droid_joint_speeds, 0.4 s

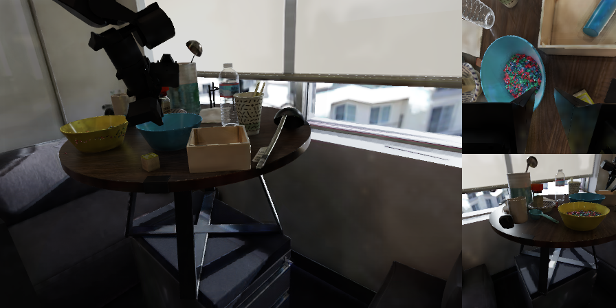R joints -22 100 72 -39 -15 29, 389 -106 104, 44 10 -89, -65 -65 -40, 26. Camera -6 -608 253, 74 56 -38, 59 -81 -5

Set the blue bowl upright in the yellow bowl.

[0.09, 0.33, -0.11, 0.46, 0.03, 0.08, 0.71]
